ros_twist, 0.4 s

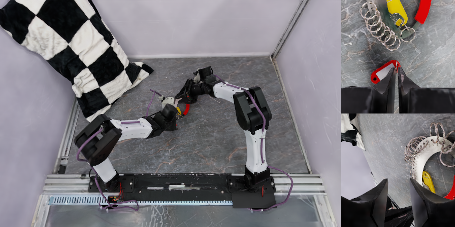R 412 5 60, 22 78 -58, -18 -56 -81, 33. L 287 29 26, 62 -31 -72, -18 -95 25, 3. Camera -167 14 956, 48 3 -88, 1 -100 -3

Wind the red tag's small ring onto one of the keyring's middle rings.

right_twist: {linear: {x: 0.000, y: 0.000, z: 0.000}, angular: {x: 0.00, y: 0.00, z: 0.00}}
right_gripper: {position: 0.000}
left_twist: {linear: {x: 0.003, y: 0.013, z: 0.030}, angular: {x: 0.02, y: 0.02, z: 0.00}}
left_gripper: {position: 0.000}
